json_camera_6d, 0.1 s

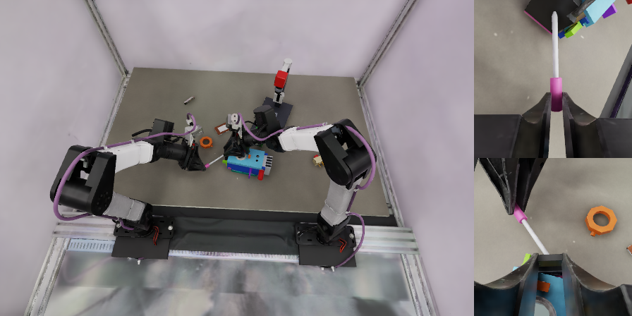R -39 -30 910, -94 19 30, -1 -85 53, 26. L -128 29 909, 80 16 57, 48 40 -78, 13. Camera 869, 2 -49 -87
{"right": {"position": [-0.039, -0.030, 0.910], "rotation": [-0.352, -0.496, -0.794, -0.006, -0.847, 0.532], "gripper": 0.026}, "left": {"position": [-0.128, 0.029, 0.909], "rotation": [0.351, -0.905, -0.242, 0.479, 0.395, -0.784], "gripper": 0.013}}

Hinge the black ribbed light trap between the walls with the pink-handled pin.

{"right": {"position": [-0.040, -0.033, 0.909], "rotation": [-0.351, -0.486, -0.800, -0.004, -0.854, 0.520], "gripper": 0.012}, "left": {"position": [-0.128, 0.029, 0.909], "rotation": [0.351, -0.905, -0.239, 0.480, 0.393, -0.784], "gripper": 0.000}}
